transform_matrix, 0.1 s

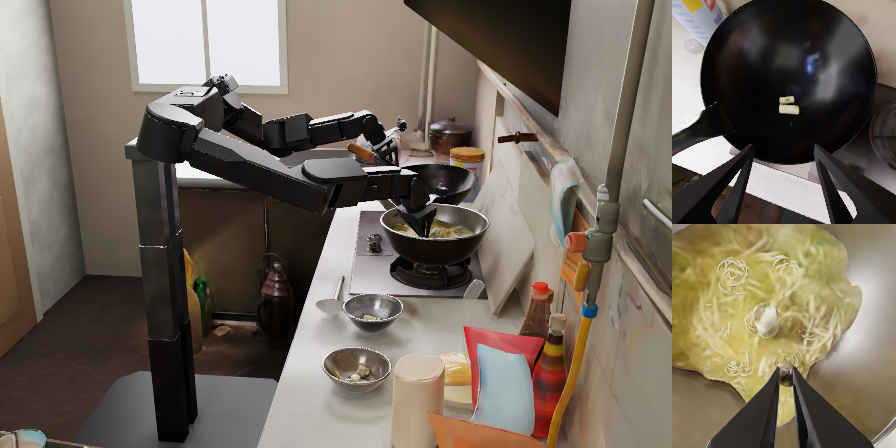R 618 57 140, 27 20 -94, 59 -80 0, 14. L 517 500 226, 51 18 -84, 32 -95 -1, 68. Camera 567 -1764 830, -10 93 -34, 99 11 0
right matrix: 0.757 0.594 0.270 0.618 0.561 -0.804 0.196 0.057 0.334 0.003 -0.943 0.140; gripper: 0.014
left matrix: 0.800 0.319 0.509 0.517 0.265 -0.948 0.178 0.500 0.539 -0.008 -0.842 0.226; gripper: 0.068

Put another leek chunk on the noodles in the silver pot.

right matrix: 0.757 0.595 0.272 0.619 0.562 -0.804 0.196 0.057 0.335 0.005 -0.942 0.140; gripper: 0.030
left matrix: 0.800 0.319 0.509 0.517 0.265 -0.948 0.178 0.500 0.539 -0.008 -0.842 0.227; gripper: 0.069
